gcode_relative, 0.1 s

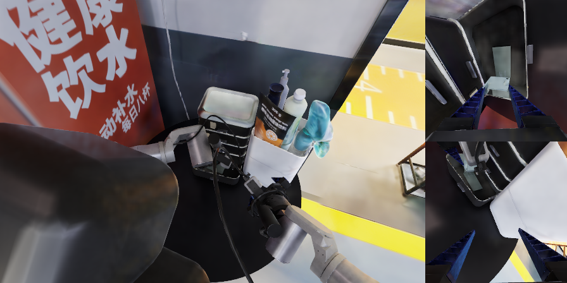R 439 -204 151, 67 34 -66, 72 -50 48, 99. L 525 46 93, 42 3 -91, -90 12 -41, 54. Camera 55 -162 895, 56 22 -80, 37 -93 0

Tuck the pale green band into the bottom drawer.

T1 G91 G1 X0.0 Y0.0 Z0.0 A0.0 B0.0 C0.0 S100.4
T2 G91 G1 X0.1 Y-4.1 Z-7.8 A1.4 B-0.3 C-0.5 S42.0
